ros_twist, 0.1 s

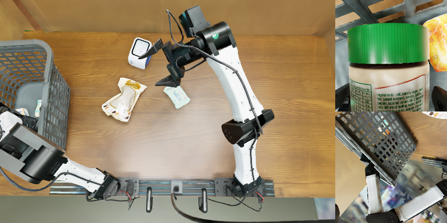R 344 94 344, -19 85 -49, -60 -50 -63, 91. L 199 628 68, -3 40 -91, 98 -17 -11, 77. Camera 11 48 914, 33 -1 -94, 1 -100 1

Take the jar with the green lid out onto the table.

right_twist: {linear: {x: 0.000, y: 0.000, z: 0.000}, angular: {x: 0.00, y: 0.00, z: 0.00}}
right_gripper: {position: 0.092}
left_twist: {linear: {x: 0.000, y: 0.000, z: 0.000}, angular: {x: -0.02, y: -0.01, z: 0.01}}
left_gripper: {position: 0.066}
